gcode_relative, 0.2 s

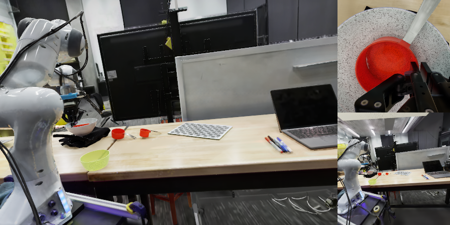R 492 358 90, -25 -15 -96, -41 91 -4, 10. Camera -373 -599 386, 90 38 -23, 36 -93 -12

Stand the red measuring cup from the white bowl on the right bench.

G91 G1 X0.3 Y-0.1 Z0.2 A0.0 B0.0 C0.0 S0.0
